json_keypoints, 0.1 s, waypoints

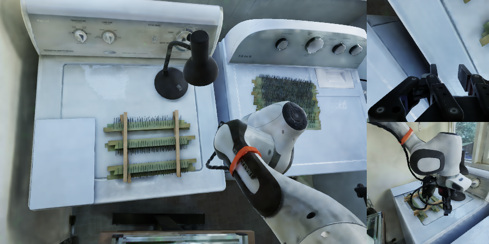R 439 -93 109, 2 7 -100, 43 90 7, 35. Camera 278 222 875, 26 -20 -95, 2 -98 21
{"arm": {"points": [436.2, -101.5, 228.4, 427.3, -118.0, 106.7, 451.1, -68.5, 110.8]}}

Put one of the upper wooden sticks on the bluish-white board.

{"arm": {"points": [394.5, -7.5, 235.5, 393.5, -32.4, 114.9, 401.8, 22.8, 116.3]}}
